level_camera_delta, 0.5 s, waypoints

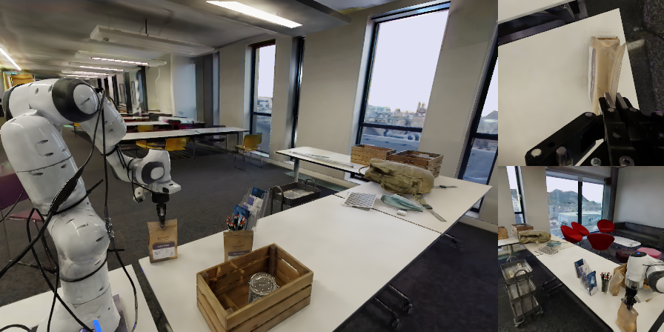R -372 542 977, -1 100 -3, -36 3 93, 5. Camera 717, 1 26 97, 100 -3 0

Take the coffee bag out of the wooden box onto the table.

R503502503500500499495
